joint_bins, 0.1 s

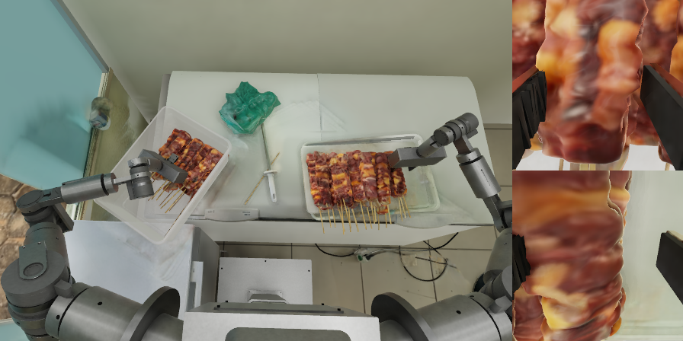R joints 150 -33 -138 -80 64 106 25, 505 -512 109, 0 1 -100, 10 -100 -1, 65. L joints 40 40 -13 -107 -46 73 -45, 494 369 84, 27 -17 -95, -52 -85 0, 48. Camera 72 42 1310, 32 1 -95, 2 -100 0

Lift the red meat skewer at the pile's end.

128 128 128 128 128 128 128 172 130 129 125 129 129 129 129 106
